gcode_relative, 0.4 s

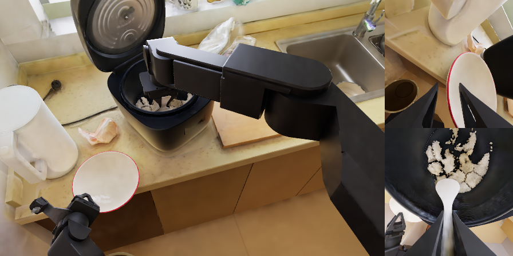R 591 19 194, 1 7 -100, 4 -100 -7, 16. L 428 286 54, 78 0 -63, 43 -74 53, 41. Camera 113 71 773, 54 -15 -83, -27 -96 0

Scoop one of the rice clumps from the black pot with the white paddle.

T1 G91 G1 X1.8 Y-1.8 Z-5.0 A0.7 B0.6 C0.3 S0.0
T2 G91 G1 X0.0 Y0.0 Z0.0 A0.0 B0.0 C0.0 S39.7
